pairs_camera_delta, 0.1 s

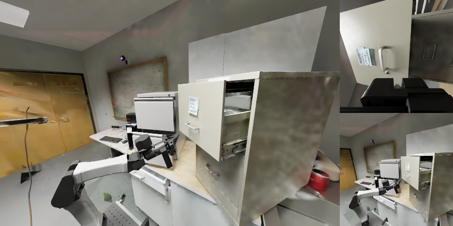R 42 122 599, 90 -37 22, 29 90 32, 0. Camera 730, -5 -97 -23

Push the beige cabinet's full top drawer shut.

position x=+18 y=+3 z=-20 rotation rx=-0.8 ry=+4.1 rz=+0.4
